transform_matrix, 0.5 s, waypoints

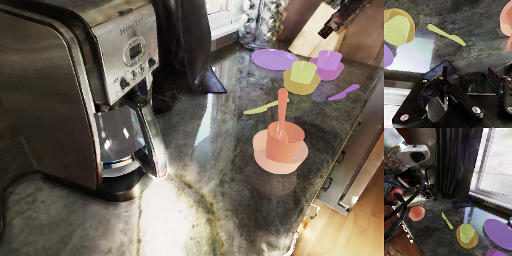R 423 -99 256, 46 6 -89, -17 99 -2, 68. Camera 256 542 424, 52 -60 -60, -75 -67 1
matrix: -0.873 -0.167 0.458 0.423 -0.155 0.986 0.063 -0.099 -0.462 -0.016 -0.887 0.256; gripper: 0.068

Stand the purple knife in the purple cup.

matrix: -0.725 -0.684 0.076 0.419 -0.680 0.729 0.075 -0.251 -0.107 0.003 -0.994 0.157
